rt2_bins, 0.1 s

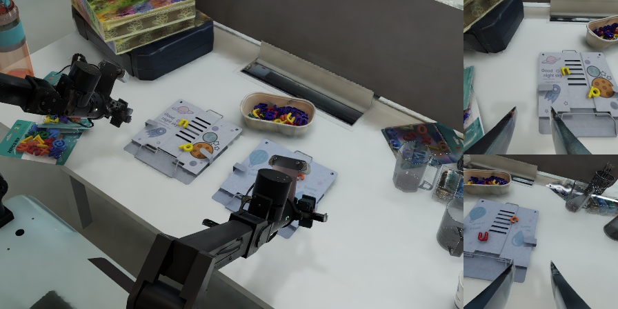R 361 -247 129, 86 8 -50, 19 -97 17, 42. L 358 244 114, 81 3 -59, 3 -100 -1, 41. Camera -370 -648 1054, 57 44 -70, 62 -79 1

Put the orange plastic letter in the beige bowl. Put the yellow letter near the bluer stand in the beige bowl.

0 138 134 125 127 137 132 134 138 122 125 128 137 127 139
